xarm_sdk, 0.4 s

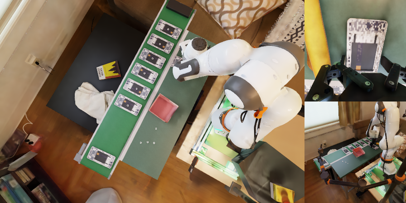R 374 -179 293, 1 0 -100, -14 99 0, 89. Camera 374 217 1407, 5 -8 -100, -85 -52 0
arm.set_servo_cartesian([374.3, -178.5, 293.2, 179.9, 0.3, -172.1])
arm.set_gripper_position(848)

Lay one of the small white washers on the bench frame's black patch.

arm.set_servo_cartesian([367.0, -152.9, 358.3, 179.8, 0.2, -172.1])
arm.set_gripper_position(809)
